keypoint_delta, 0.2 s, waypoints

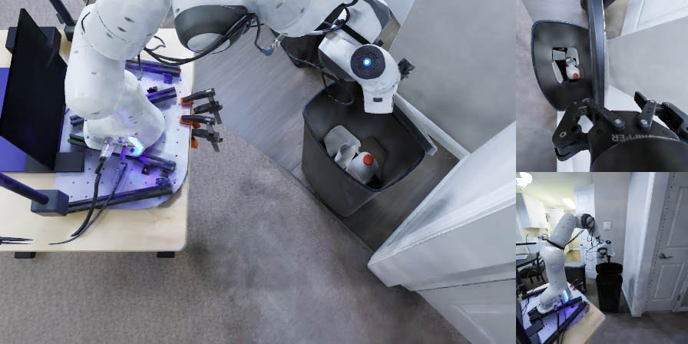R 363 1099 581, 41 86 29, 68 -51 53, 88. Camera 1206, 0 96 30, 100 0 0

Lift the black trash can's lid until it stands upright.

R537475529479501490488517493
